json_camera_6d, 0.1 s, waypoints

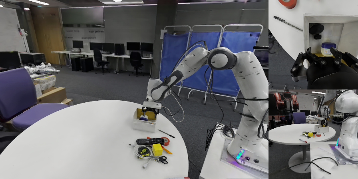R 130 233 1092, -6 93 36, -98 -12 15, 82. Camera 681, 4 -93 -37
{"arm": {"position": [0.130, 0.233, 1.092], "rotation": [-0.184, 0.343, -0.921, -0.981, -0.121, 0.151], "gripper": 0.082}}

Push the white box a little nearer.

{"arm": {"position": [0.144, 0.228, 1.086], "rotation": [-0.204, 0.353, -0.913, -0.978, -0.111, 0.176], "gripper": 0.082}}
